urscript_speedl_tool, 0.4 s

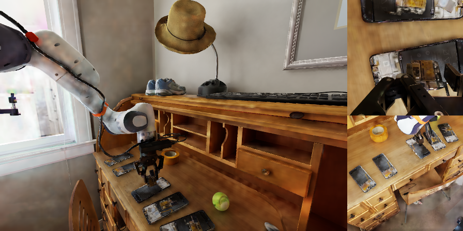R -103 405 579, 11 98 -19, -88 1 -48, 46. Camera 638, 0 19 98, 100 0 0

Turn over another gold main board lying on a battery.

speedl(in_tool([-0.009, -0.005, 0.000, 0.04, -1.03, 0.34]), a=5)
rq_move(236)
